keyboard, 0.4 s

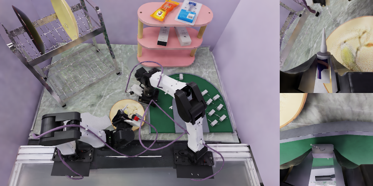R 108 920 468, 2 100 -2, 24 1 97, 38. L -73 876 382, 14 16 98, 73 65 -21, 26. Camera 962, 2 87 50, 100 -3 0

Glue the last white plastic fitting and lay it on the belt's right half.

R> a2 r34 s2 k1 q2 x38 L> x26
